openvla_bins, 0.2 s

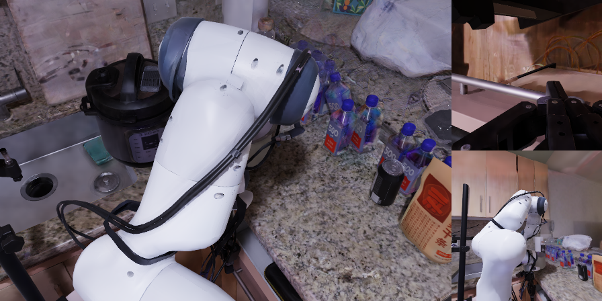R 8 298 1085, 17 95 25, -44 -15 88, 0. Camera 921, 0 -69 -72

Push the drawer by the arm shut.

139 123 133 135 129 114 0
